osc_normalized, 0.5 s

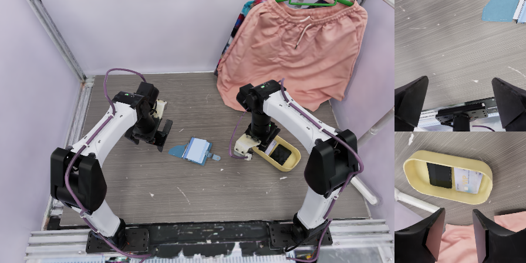R 306 -211 141, -13 -15 -98, 63 75 -20, 40. L 304 200 127, 15 -6 -99, -34 -94 0, 88. Camera -94 29 904, 49 0 -87, -3 -100 -1

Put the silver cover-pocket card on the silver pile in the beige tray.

[0.001, 0.000, 0.002, -0.005, -0.003, 0.003, 0.12, 0.000, 0.000, 0.000, 0.000, 0.000, 0.000, -0.99]
